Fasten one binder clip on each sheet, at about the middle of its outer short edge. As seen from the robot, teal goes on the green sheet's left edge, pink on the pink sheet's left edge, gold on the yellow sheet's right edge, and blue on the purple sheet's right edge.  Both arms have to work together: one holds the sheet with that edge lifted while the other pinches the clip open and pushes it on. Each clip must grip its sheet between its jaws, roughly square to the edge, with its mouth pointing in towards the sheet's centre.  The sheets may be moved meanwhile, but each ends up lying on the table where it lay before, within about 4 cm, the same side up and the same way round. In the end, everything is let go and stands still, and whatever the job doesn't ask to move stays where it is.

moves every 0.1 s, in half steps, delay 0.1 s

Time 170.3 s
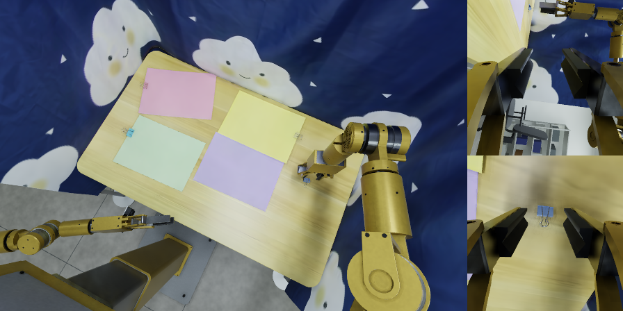C576 R569711285509599495599491488041e560598226 L450700246599500510498401515032e290690219

hold
R501506498500504500500
R501512498500508500500
R503528499500516500500
R503540499500522500500
R503540497499518502500
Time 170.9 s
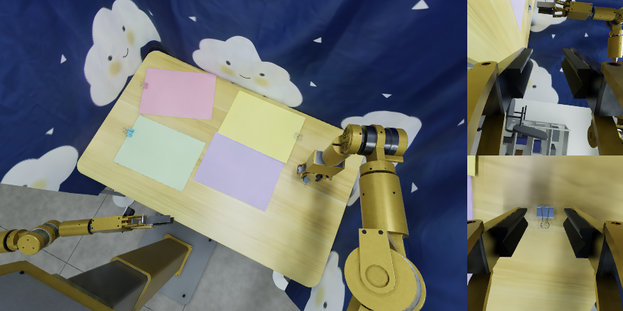C576 R570716285508599494597491477041e560601227 L450700246599500510498401515032e290690219

R501532496499510502500
R501530496
R501528496
R501520498
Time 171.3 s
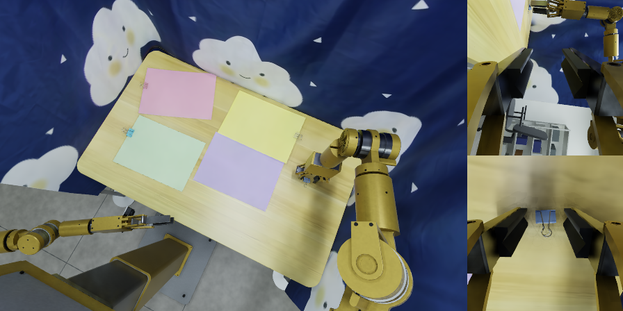C576 R570722284507600494596492473041e560605227 L450700246599500510498401515032e290690219

R501512498
R501506498
hold
R500500500500500500476
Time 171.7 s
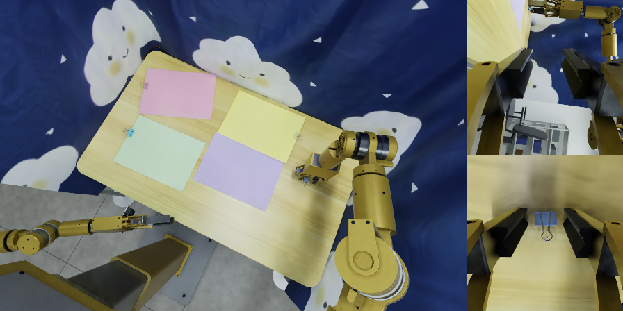C576 R570724284507600494596491473041e560606228 L450700246599500510498401515032e290690219

R500500500500500500476
R500500500500502500484
R511500500
hold
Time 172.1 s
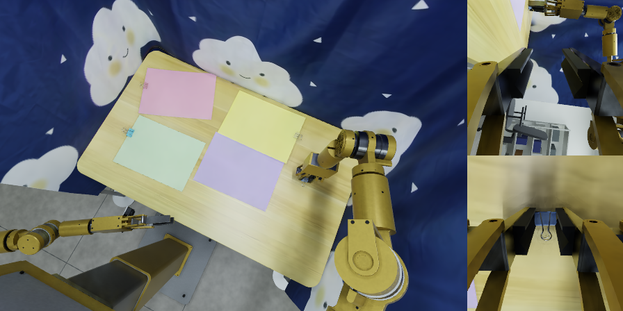C576 R568723285506600494596492473022e560606228 L450700246599500510498401515032e290690219

hold
R500486500500500500506
R500470500
R493454502
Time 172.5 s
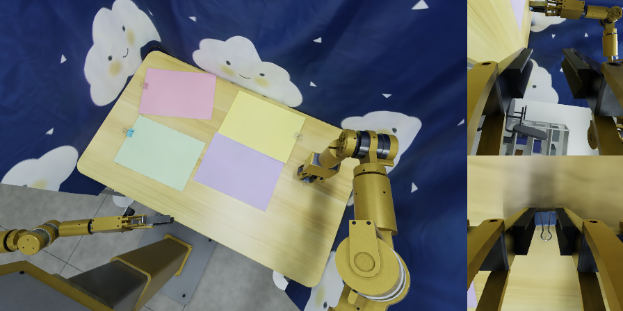C576 R569721285507600494596492472022e560604227 L450700246599500510498401515032e290690219

R485444501
R470440500
R461438501
R461444501
